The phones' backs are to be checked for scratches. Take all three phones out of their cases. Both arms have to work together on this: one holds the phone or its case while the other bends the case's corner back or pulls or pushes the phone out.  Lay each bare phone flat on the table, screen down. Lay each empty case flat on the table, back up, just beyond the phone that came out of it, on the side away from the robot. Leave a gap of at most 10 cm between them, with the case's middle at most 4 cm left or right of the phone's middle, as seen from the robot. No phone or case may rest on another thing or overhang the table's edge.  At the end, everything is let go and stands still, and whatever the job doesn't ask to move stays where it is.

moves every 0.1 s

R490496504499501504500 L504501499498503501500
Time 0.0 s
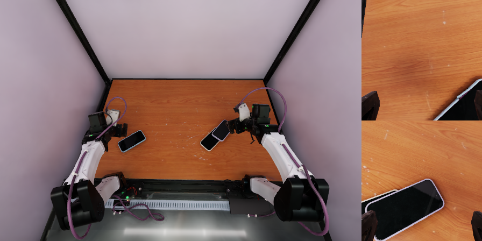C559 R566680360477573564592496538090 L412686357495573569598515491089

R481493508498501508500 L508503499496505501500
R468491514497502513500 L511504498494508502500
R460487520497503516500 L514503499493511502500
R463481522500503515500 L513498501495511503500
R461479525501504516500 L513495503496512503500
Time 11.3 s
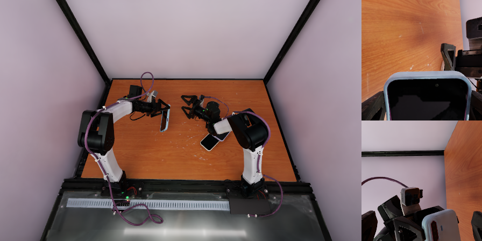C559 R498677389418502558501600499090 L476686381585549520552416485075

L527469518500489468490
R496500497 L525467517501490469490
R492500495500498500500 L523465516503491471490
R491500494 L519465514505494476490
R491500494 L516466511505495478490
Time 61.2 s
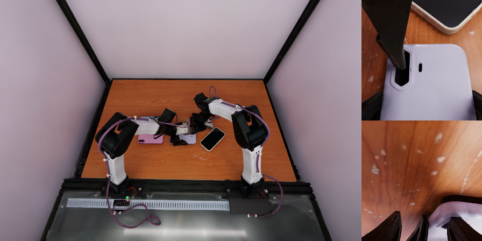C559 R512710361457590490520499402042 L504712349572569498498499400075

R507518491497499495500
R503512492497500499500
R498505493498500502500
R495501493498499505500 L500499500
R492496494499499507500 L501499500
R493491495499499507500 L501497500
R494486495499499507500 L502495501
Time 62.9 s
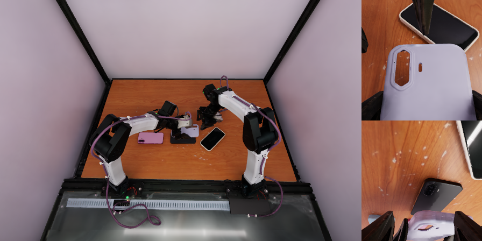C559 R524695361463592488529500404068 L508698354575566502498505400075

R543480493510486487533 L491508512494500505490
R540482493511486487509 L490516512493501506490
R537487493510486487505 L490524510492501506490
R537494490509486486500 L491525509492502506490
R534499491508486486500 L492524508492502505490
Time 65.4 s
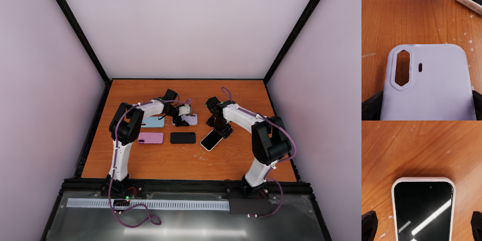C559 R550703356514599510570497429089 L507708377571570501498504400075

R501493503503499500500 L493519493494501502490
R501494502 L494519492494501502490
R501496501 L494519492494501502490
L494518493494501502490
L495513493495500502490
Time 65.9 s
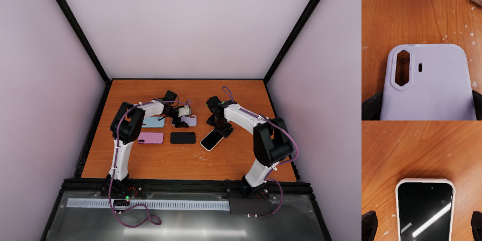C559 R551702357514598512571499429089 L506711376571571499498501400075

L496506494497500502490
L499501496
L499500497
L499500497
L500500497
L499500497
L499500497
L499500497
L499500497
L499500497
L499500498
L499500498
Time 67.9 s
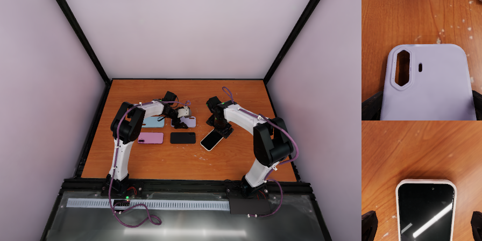C559 R551703357514598513571499429089 L505712376570571497497499400075

R501520499
R501519501
R501519502
R501519501
R502518500
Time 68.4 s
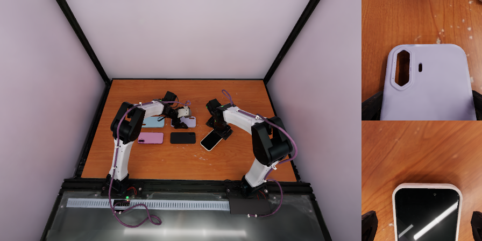C559 R551707357514598514571501429089 L505712375570571497497499400075

R502517498
R502518498
R502518497
R502516497
R502513498
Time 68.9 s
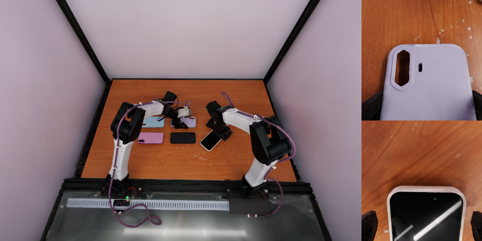C559 R551710357513598515571501429089 L505712375570571497497499400075

R502510498
R502509498
R502510498497501499500
R502510497497501499500
R502508497
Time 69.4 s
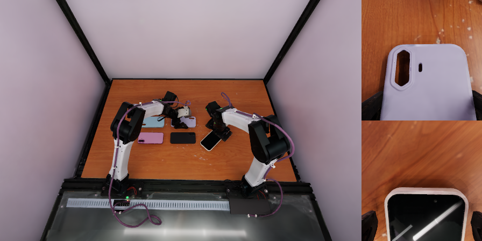C559 R551711357514598513571499429089 L505712375570571497498499400075

R501505498
hold
hold
hold
R500501499500500500460 L500500501500500500515
R500500499500500500460 L500500501500500500515
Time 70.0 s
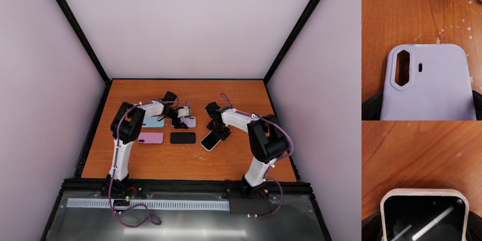C559 R551712356514598513570499429075 L505712375570572497498498400081

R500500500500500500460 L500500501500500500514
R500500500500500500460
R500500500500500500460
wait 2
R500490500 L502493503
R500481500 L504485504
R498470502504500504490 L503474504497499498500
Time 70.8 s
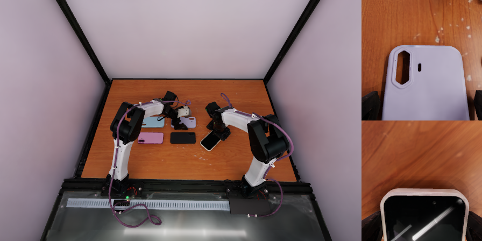C559 R551712356515598512570498429075 L505712375569573497498497400088

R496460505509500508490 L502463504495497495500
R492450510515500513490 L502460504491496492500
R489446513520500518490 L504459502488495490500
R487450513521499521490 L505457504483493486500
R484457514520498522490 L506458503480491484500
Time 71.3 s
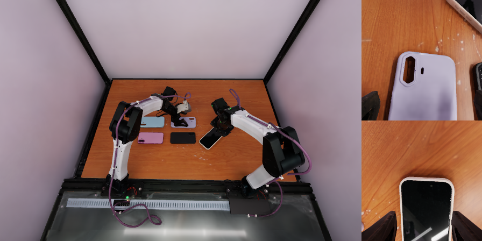C559 R550698357503596528568519429043 L504704376570571493506484402088

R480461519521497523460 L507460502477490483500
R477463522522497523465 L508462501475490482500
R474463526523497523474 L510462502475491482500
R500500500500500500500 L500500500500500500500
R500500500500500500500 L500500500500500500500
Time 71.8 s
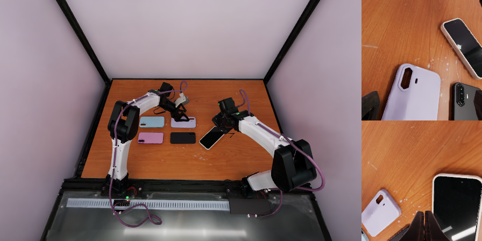C559 R547692361487590542563540433000 L505697378577562489517464408088

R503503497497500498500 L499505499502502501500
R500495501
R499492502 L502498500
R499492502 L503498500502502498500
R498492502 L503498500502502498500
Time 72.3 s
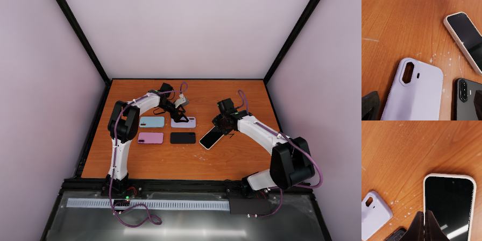C559 R548694360489591540564537432000 L504698377576564489517464408088

R498492502 L503498501502502498500
R500494501499499498540 L502498501502501498500
R501495501495499495540 L502498501502501498500
R502498501491499491540 L502498501
R503501503488499487540 L502498500
R504508500485499484540 L502498500
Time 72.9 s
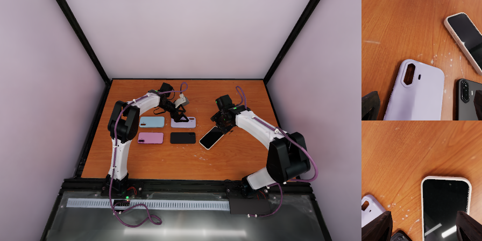C559 R549694361495594532565527429069 L504698378576564490517465408088

R505511496483498483529 L501499499
R505510494484498484510
R506508494485499485500
R505504494490499489500 L500500498
R503505495493499493500 L500500498
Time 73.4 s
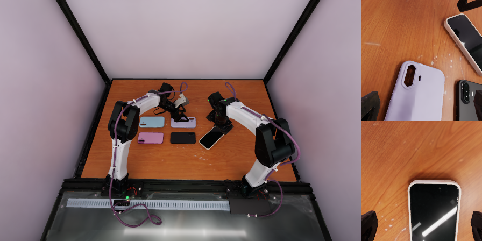C559 R549698361509598517569506428089 L504698378577563490516466407088

R503505495496499495500
R501504498498500497500
R501506499498499497500
R500509499499499497500
R500509499
R500508499
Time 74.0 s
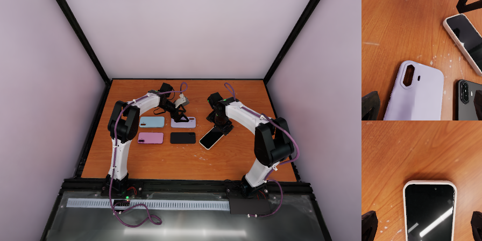C559 R550698360511598516569504427089 L504698377577563490516465408088

R500508498498499498500
R500508498498499498500
R500507498
R500507498
R500506498
R500504498
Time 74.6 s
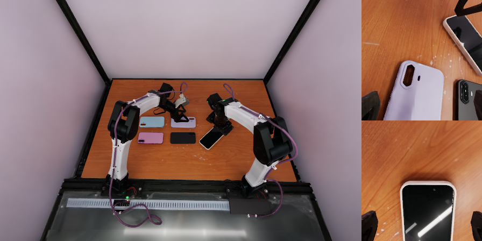C559 R550700360512598514569502428089 L504698377577563490516465408088

hold
hold
hold
hold
R499509499499500499500
R499517498499500498500
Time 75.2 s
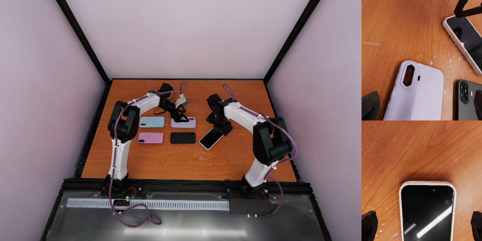C559 R550701359513598514569501428089 L504698377577563490516465408088

R499522497498500497500
R499517498
R499512502
R499509504
R500510503
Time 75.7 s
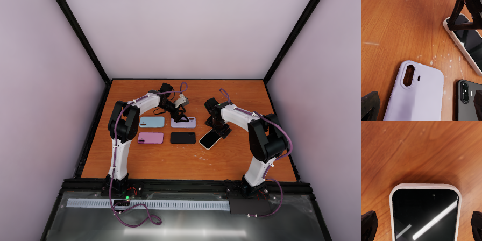C559 R550708359515598512570498429089 L504698377577563490516465408088

R500511501
R500508501
R500507501
R500507501
R501508500
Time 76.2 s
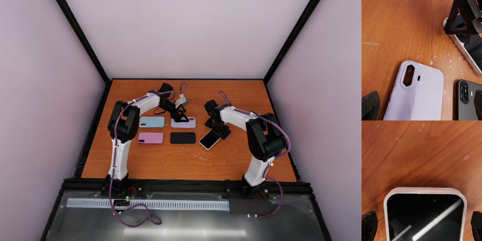C559 R550711358515598512570498429089 L504698377577563489516465408088

R501506500
R500503501
hold
hold
hold
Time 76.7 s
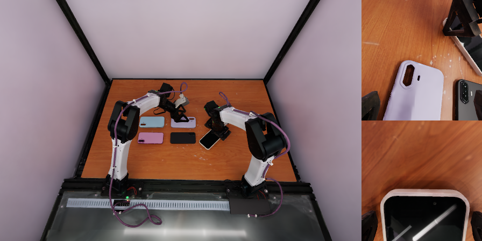C559 R550712358515598513570498429089 L504698377577563489516465408088

hold
R500500500501502500460
R500500500501501500460
R500500500500501500460
R500500501500500500460
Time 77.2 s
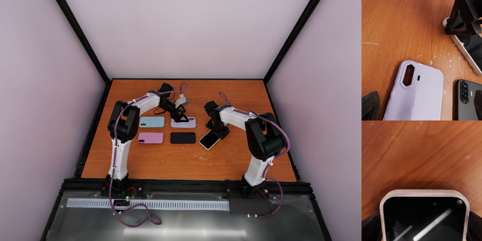C559 R550712358515598512569498428075 L504698377577563489516465408088

R500500500500500500460
R500490501 L500494500495498497500
R499481501 L501488500490496495500
R498471503505500504490 L501482500484493491500
R496461506509500508490 L502477501480491489500
R493452509515500514490 L502474504478489487500
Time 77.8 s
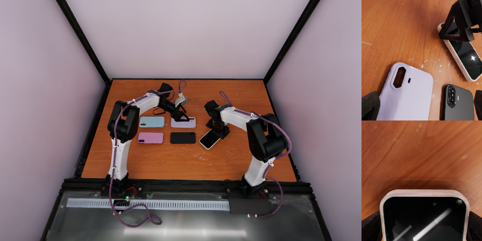C559 R550709359514598515569501428075 L505695376581557485518451415088

R491448510519499518490 L502472506477488486500
R489452510520498521490 L504471506477488485500
R487457513521498522490 L505470506476488485500
R483460518522497523490 L506469507477488485500
R478460522523496524490 L507467509478488484500
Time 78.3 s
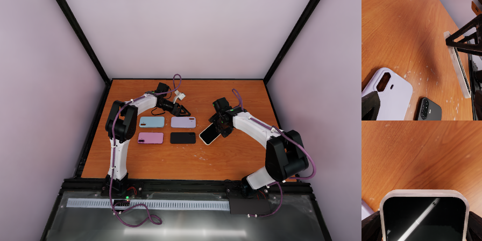C559 R548696360497594535565528430075 L506689377590541484523426437088

R475458527524496525490 L508467511478488484500
R473457531526496525490 L509467513479488484500
R471457533527496525490 L511468517479488484500
R469457535528497526490 L511468518480488484500
R468456537529497526490 L513469519480488484500
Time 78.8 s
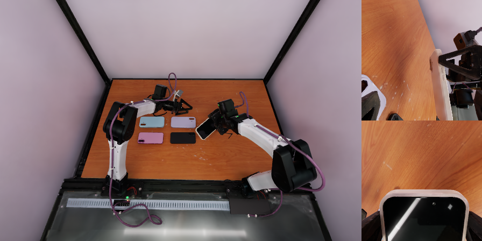C559 R542691366478582553557555439075 L509684380597523490519408466088

R467454539530497527490 L514471518481488484500
R468453539531497527490 L513475517481488484500
R469452538533497528490 L512483516480488484500
R471454535533497528490 L513493514480488486500
R473456533533496528490 L513501514481488488500
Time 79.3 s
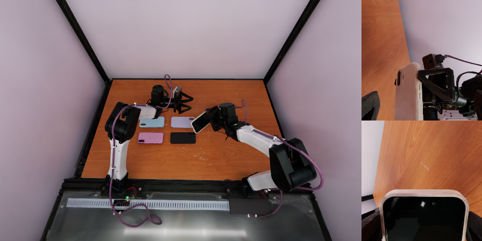C559 R535688373462561570541578453075 L512676384600506499506400492088

R475457530533496527490 L514503508487491492500
R477454527533496526490 L514500505493494494500
R481450524531496522490 L512501503497496496500
R483446522531496522490 L511504502499497497500
R484445519531496521490 L511507501500497498500
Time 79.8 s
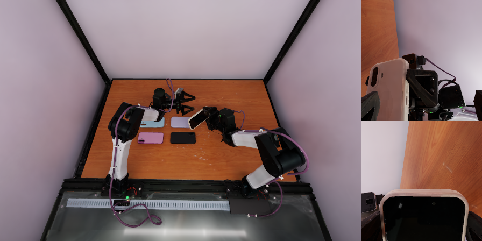C559 R530689379454539580524592469075 L515674383600500500500400501088

R486449516530495520490 L510508501500497499500
R487452513529495520490 L511510501
R487451512530495520490 L510510501500497499500
R489449510527496517490 L508510503500497499500
R491448506524496513490 L506510504501496499500
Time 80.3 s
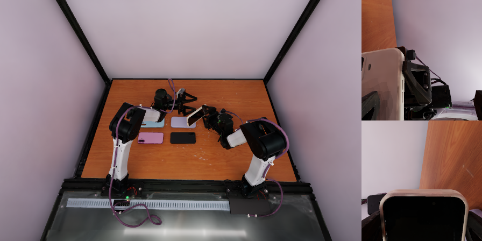C559 R528690383450521584510598482075 L517674381600500498500400501088

R493448503521496510490 L505510505501496500500
R495451503518496508490 L505511506501496500500
R496458502516496506490 L505511506500496500500
R496463501514496505490 L505511506500496500500
R495465501513496504490 L504510505501496500500
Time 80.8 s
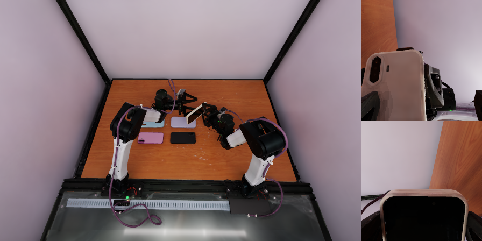C559 R527684383448511584505599490075 L518675382600500500500400502088

R496469501511497504490 L503506504501497499500
R498474502509498503490 L501501503
R500478502508500502490 L500498502
R501483503506501501490 L500498501
R501489503504501501490 L500498500
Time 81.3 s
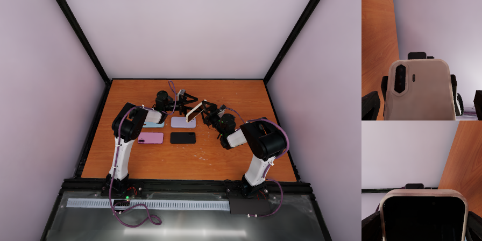C559 R526678383445503583502600498075 L518676383600499502499400500088

R501495503
R501500503
R501501503
R501502502
R500503501
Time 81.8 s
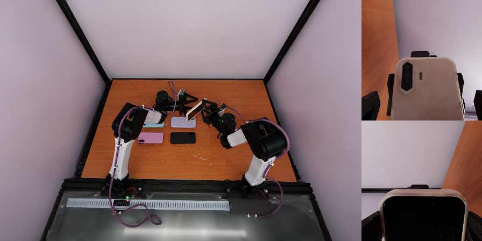C559 R526676384445501584501600500075 L518676383600499502499400500088

R500504500
R500504500
R500504500
R500504500
R500504500
R500504500
R500504500
R500504500
R500504500 L501500499
R500504500 L503499498
R500504500 L506499494500502501500
R500503500 L509499491
R500503500 L510499490500503500500
R500503500 L510498490501503500500
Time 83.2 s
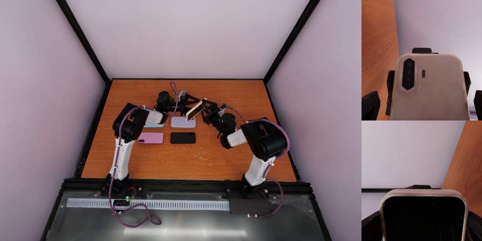C559 R526676384445501584501600500075 L520677381600500500500400502088

R500503500 L506497494
R500503500 L504497494502501500500
R500503500 L503497493503501501500
R500503500 L504497491504501502500
R500503500 L504497491504501502500
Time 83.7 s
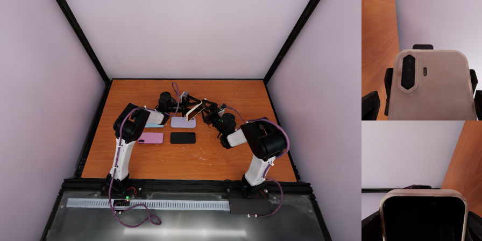C559 R526676384445501584502600500075 L522678379600501498501400502088

L502495493504500501500
L500493495504500500500
L498491496504500500500
L498491496504500500500
L498491496504500500500
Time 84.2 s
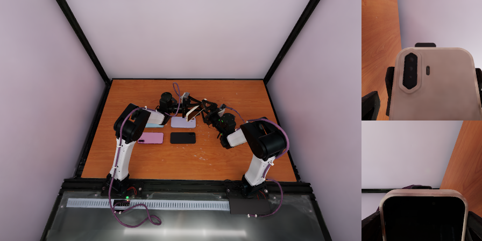C559 R526677384445502584502600499075 L523679378600502498502400502088

L499490497503500499500
L499490498
L500492499
L500496499
hold
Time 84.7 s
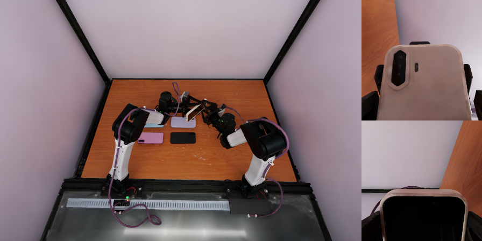C559 R526677384445502584502600499075 L522676378600502498502400500088

hold
hold
hold
hold
hold
hold
